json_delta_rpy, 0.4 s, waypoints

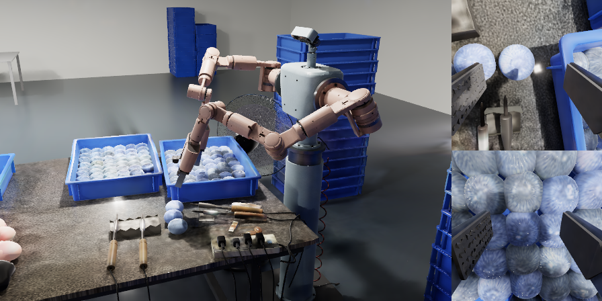R 484 -180 138, 18 -10 -98, -18 -98 7, 63. L 626 66 164, 29 -28 -92, -31 -93 18, 73. Camera 986 1615 864, -32 -88 -34, -94 34 0

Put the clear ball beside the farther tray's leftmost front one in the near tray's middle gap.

{"right": {"position": {"x": 145.2, "y": -73.0, "z": 1.7}, "rotation": {"roll": 3.1, "pitch": -3.1, "yaw": 2.4}, "grip": 0.76}, "left": {"position": {"x": -1.4, "y": 0.4, "z": -3.5}, "rotation": {"roll": 0.2, "pitch": 0.1, "yaw": 0.2}}}
